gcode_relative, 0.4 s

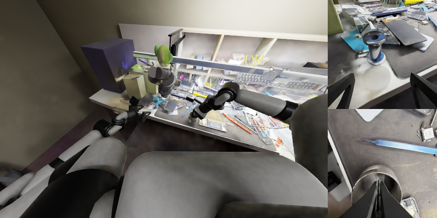R 428 -133 51, 24 30 -92, 78 -62 1, 5. L 465 168 55, 68 -66 -32, -70 -71 0, 73. Base. Camera 63 58 489, 69 -1 -72, 0 -100 2

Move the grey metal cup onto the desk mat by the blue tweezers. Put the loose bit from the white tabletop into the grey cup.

T1 G91 G1 X0.9 Y-1.0 Z-1.2 A-0.1 B-0.1 C-0.1 S1.3
T2 G91 G1 X0.0 Y0.0 Z0.0 A0.0 B0.0 C0.0 S74.4
